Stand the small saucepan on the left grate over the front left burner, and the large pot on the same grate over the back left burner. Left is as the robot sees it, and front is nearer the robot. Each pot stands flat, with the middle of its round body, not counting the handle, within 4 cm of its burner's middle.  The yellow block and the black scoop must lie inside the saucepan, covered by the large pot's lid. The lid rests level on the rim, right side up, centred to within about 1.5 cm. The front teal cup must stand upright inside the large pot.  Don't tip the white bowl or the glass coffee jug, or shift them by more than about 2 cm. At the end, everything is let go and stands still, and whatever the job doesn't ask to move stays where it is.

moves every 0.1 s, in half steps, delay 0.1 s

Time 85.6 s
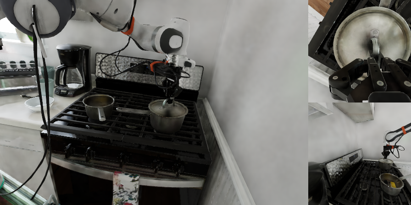C525 R524580429501600500449501586013e433492352

R501502503502500501487
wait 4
R501484503
R501468503
R501446503
R503424499
R500430496
R498442492
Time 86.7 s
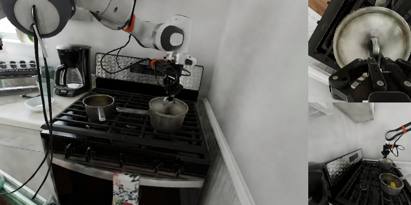C525 R525576430500600502450498587013e433492352

R496460488496496500490
R496472488495496501490
R494478487493496500490
R496478488493496500490
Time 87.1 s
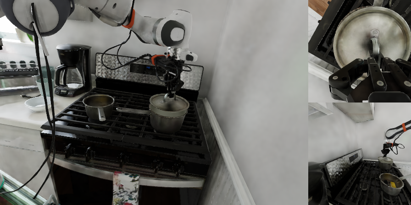C525 R525573431500600502450498587013e432491353

R496478491496496500490
R499482495
R499490497
hold
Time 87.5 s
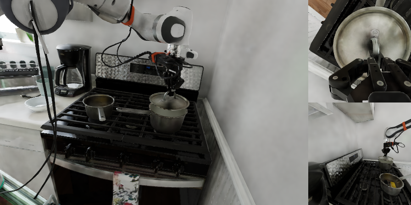C525 R524570429500600501449499586013e432491353

R501504498
R501506498
R501504498
hold
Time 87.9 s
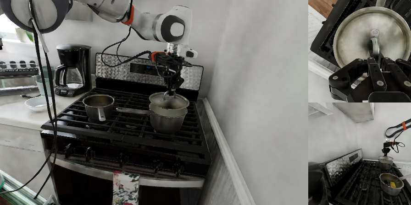C525 R524570429500600500449500586013e431490353

hold
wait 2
R473498507
R442496514498498499490
R416494519497496498490
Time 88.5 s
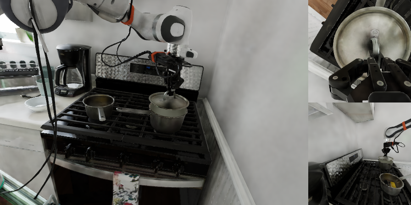C525 R523570430499600500449499586013e431490353

R425494513
R417494510498498496490
R411496507498498496490
R402500508
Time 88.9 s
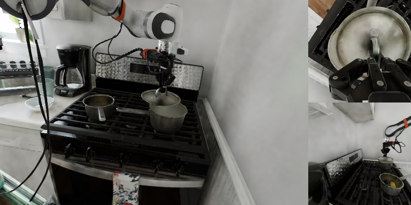C525 R511569434499600499445500583013e425484353

R416502503
R414502504498500496490
R410502502
R401504506498500496490
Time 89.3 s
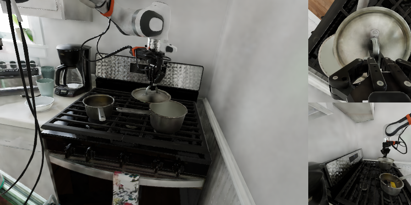C525 R501568436498600499443500582013e418479353

R417504502
R415504502496500495490
R412504503
R403506507499500495490
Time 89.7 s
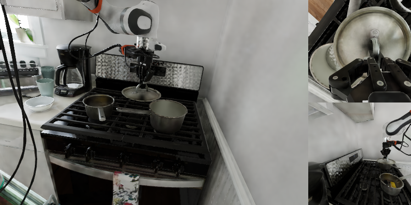C525 R489568438498600498441501581013e411475353

R420506505
R416508503499500495490
R413510501499500495490
R403512502
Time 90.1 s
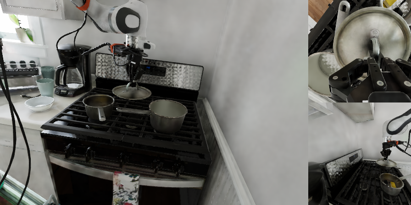C525 R477568440498600497439501579013e403471353

R420512501500500493490
R418514497500500493490
R414518495500500493490
R405524494
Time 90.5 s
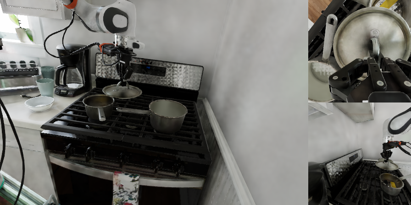C525 R465569442498600498438501578013e395468352

R422522493500500496490
R420524489
R418528488501500494490
R415532486501498494490
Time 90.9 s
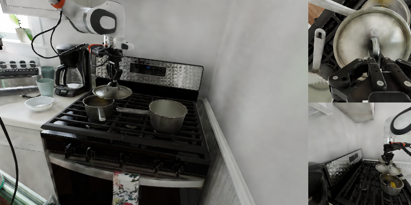C525 R453571442498600499437500578013e387466352

R427530486501496494490
R437530485501496494490
R450528486501496494490
R459528487501498494490
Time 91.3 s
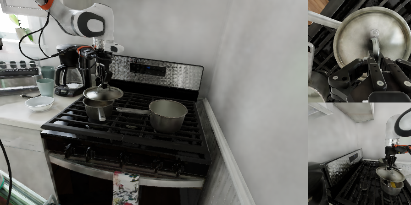C525 R442575442498600500436499577013e379465351

R465528488
R471524490
R479524492
R487526494
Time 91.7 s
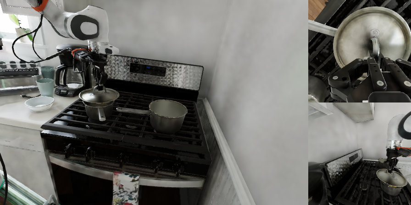C525 R437578441499600500436499577013e375464350

R491528495
R493530496
R495532497
R496528500
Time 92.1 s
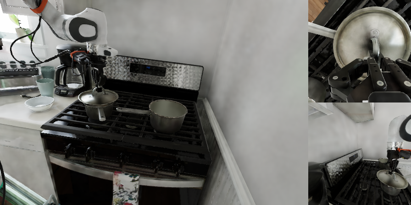C525 R437580441499600501436499577013e375464350

R495524501
R496520502
R496518502
R496516502
